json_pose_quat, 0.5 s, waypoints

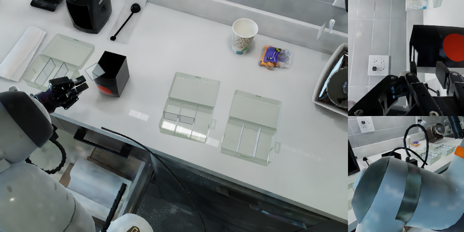R 519 188 111, 65 -76 -3, -5 0 -100, 30. Camera -1 -151 962, 45 4 -89, 9 -100 0
{"arm": {"position": [0.519, 0.188, 0.111], "rotation": [0.229, -0.263, 0.668, -0.657], "gripper": 0.030}}

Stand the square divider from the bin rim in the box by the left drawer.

{"arm": {"position": [0.526, 0.192, 0.122], "rotation": [0.251, -0.250, 0.660, -0.662]}}
